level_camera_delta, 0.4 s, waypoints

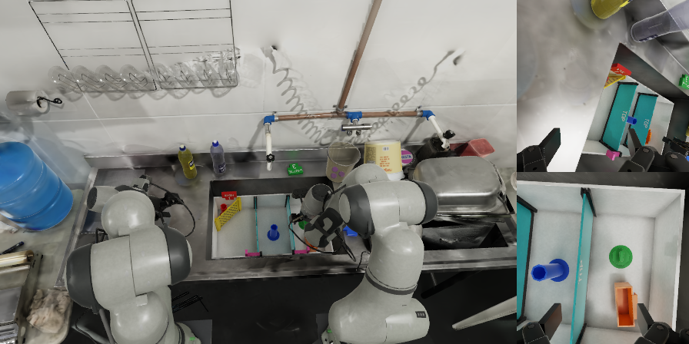R 203 1259 595, -3 98 17, 99 1 15, 87. L -326 1085 567, 50 80 33, 72 -60 35, 79. Camera 1250, 0 83 56, 100 0 0

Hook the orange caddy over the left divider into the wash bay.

R534590464480494495501 L500500500500500500501
